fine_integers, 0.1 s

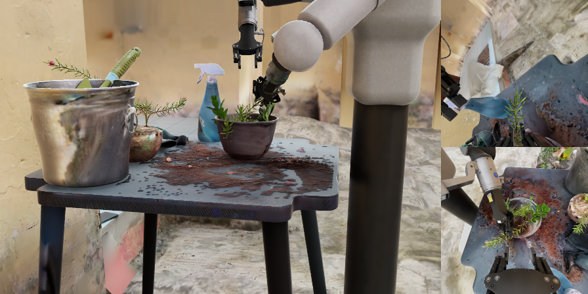R 329 -250 248, -5 66 -75, 100 0 -7, 39. L 288 -185 146, 31 -77 -56, -66 26 -70, 13. Camera 244 1334 323, 10 -97 -20, -99 -10 0
32861,-24992,24768,-17990,-17553,-6171,3930,28795,-18546,14641,12121,-24254,14248,1268

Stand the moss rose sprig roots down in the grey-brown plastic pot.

32859,-25004,24751,-17996,-17544,-6186,3988,28781,-18529,14440,12090,-24271,14267,1102
